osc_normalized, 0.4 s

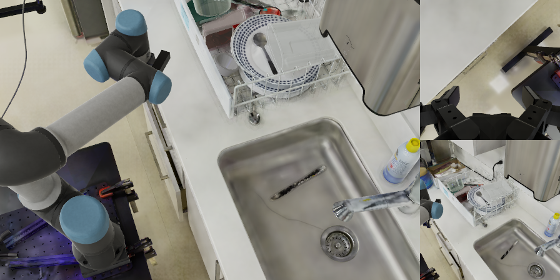R 261 342 147, 0 0 -100, -67 -74 0, 85. Camera 132 -587 1419, 17 47 -86, 94 -34 0

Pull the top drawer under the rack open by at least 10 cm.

[-0.022, 0.128, -0.069, 0.010, -0.020, -0.019, -1.00]
